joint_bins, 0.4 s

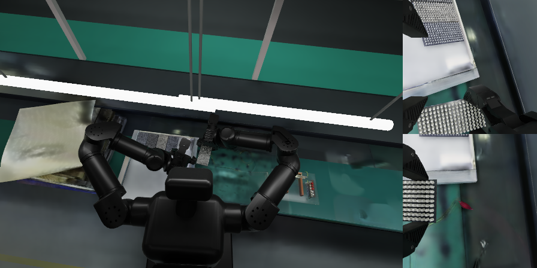R joints -98 -40 108 -113 -163 0 -65, 444 -69 131, 21 9 -97, -16 -98 -13, 68. L joints -112 38 -127 -143 132 -5 75, 376 52 158, 58 -3 -81, -31 -93 -19, 90. Camera -147 -40 1260, 52 0 -86, 5 -100 2

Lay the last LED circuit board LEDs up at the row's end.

139 126 116 121 128 101 122 134 129 118 120 125 109 121 130 212
